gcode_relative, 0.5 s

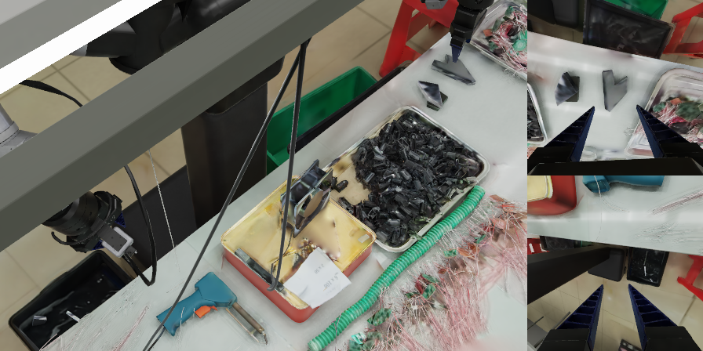R 34 -392 83, 4 37 -93, 10 -93 -36, 47. L 189 550 74, 0 0 -100, -24 97 0, 80. Camera 717 -630 1227, -42 40 -82, 69 72 0

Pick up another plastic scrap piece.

T1 G91 G1 X0.0 Y0.0 Z0.0 A0.0 B0.0 C0.0 S48.3
T2 G91 G1 X0.0 Y-2.2 Z-21.7 A-0.1 B0.0 C-0.1 S81.2
